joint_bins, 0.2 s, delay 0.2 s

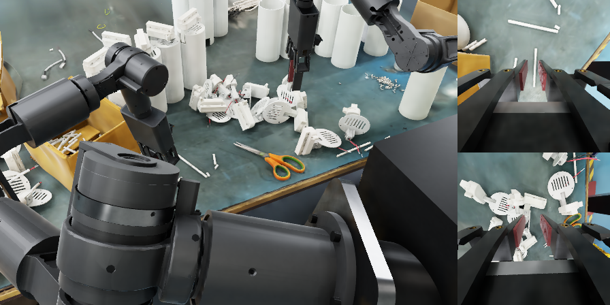R joints -23 101 124 -60 -23 113 110, 584 -142 158, 3 -2 -100, -97 24 -3, 30. L joints 29 51 -36 -92 -73 79 -8, 503 252 58, 10 -17 -98, -86 -52 0, 21. Camera -212 421 817, 65 -30 -69, -42 -91 0

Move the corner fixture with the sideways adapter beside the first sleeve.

128 126 124 137 133 122 133 95 128 128 128 128 128 128 128 65
